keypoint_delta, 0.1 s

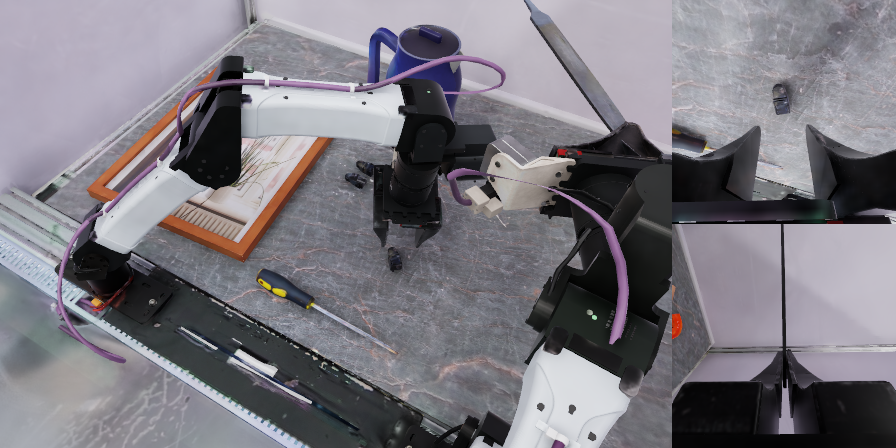R 295 359 402, 14 0 99, 2 -100 0, 4. L 101 647 486, -3 97 25, 100 4 -3, 47. Camera 716, 0 78 62, 100 0 0

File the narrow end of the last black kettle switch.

R500500500500495500500504500 L502510489497494523488494507
